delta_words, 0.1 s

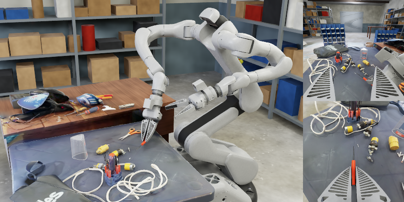R -33 806 1623, -25 82 -51, -90 0 44, 10. L 101 632 1568, -90 33 -30, -32 -1 95, 119. Camera 864, 0 34 94, 100 0 0

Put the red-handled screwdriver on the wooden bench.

R left 2 up 3 near 1 tipaway 0 close 4
